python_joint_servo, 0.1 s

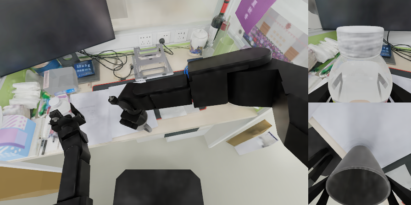R joints -61 -1 107 -78 -70 -19 71, 454 95 99, -2 -3 -100, 92 -38 0, 84. L joints -10 -2 16 86 7 15 12, 486 401 123, 85 53 -3, 53 -85 -1, 55. Torso joints 20. Base. Camera 220 24 629, 50 0 -86, 0 -100 0
right.servo_j([-1.059, -0.017, 1.862, -1.359, -1.228, -0.334, 1.237])
right.gripper.move(0.084)
left.servo_j([-0.168, -0.027, 0.277, 1.501, 0.130, 0.266, 0.203])
left.gripper.move(0.055)
torso.move(0.020)
base.move(0.000, 0.000, 0.000)

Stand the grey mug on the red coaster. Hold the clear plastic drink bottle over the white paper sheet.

right.servo_j([-1.091, 0.012, 1.826, -1.395, -1.246, -0.348, 1.243])
right.gripper.move(0.043)
left.servo_j([-0.201, -0.023, 0.236, 1.574, 0.115, 0.230, 0.195])
left.gripper.move(0.015)
base.move(0.000, 0.000, 0.001)
